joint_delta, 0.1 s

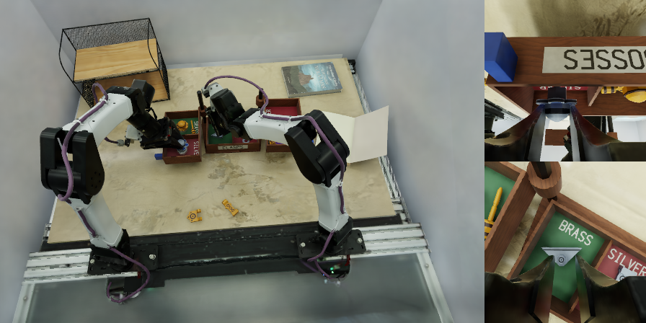R joints 38 115 77 -3 8 6, 418 6 75, 65 36 -67, 48 -88 0, 26. L joints -13 108 82 -61 17 -102, 339 140 104, -3 -31 -95, 100 -3 -2, 27. Camera -166 -35 902, 47 -3 -88, -8 -100 -1

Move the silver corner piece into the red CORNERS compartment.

R500500500500500500499 L499498480523501498473
